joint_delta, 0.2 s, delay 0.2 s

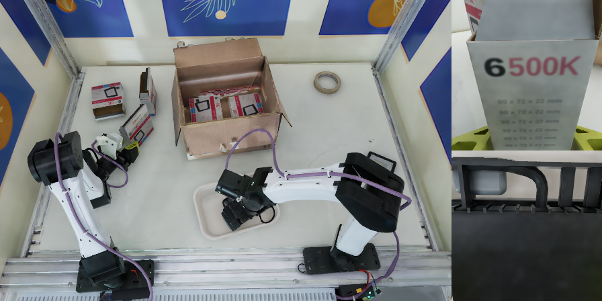R joints 62 94 50 -38 6 32, 153 -62 17, 14 7 -99, 50 -87 1, 93. L joints 17 130 32 88 50 9, 414 293 39, 82 -55 -14, -56 -83 0, 37. Camera -175 18 942, 51 -3 -86, -7 -100 -1

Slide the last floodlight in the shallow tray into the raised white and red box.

R502487492497485504501 L500500500500500500491
